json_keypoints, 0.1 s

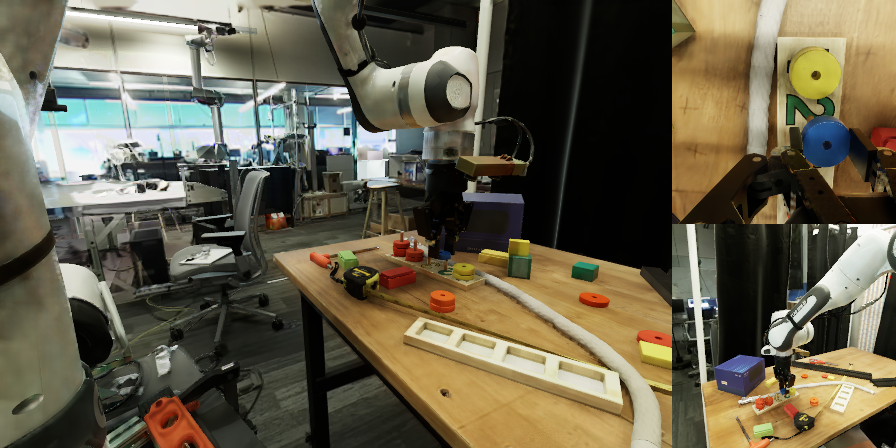R 600 32 53, -3 0 -100, -99 14 3, 36. Camera 63 -302 246, 62 75 -22, 76 -65 -3
{"arm": {"points": [604.0, 32.2, 172.6, 627.8, 28.0, 51.8, 572.8, 35.9, 53.5]}}

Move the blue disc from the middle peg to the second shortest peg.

{"arm": {"points": [600.6, 26.7, 170.7, 610.0, 25.1, 50.7, 590.2, 27.7, 50.8]}}
